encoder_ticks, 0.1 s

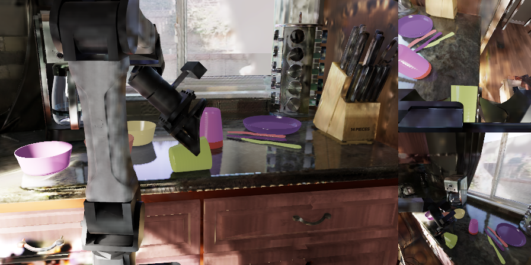R joints -10 86 66 -54 44 62, 275 -138 57, 8 -72 -69, -98 -17 7, 74. Camera -456 -73 298, 96 -11 -27, -12 -99 0
1936,3023,2797,1437,2545,2752,74

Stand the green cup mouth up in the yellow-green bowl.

1812,3112,2959,1314,2275,2657,74
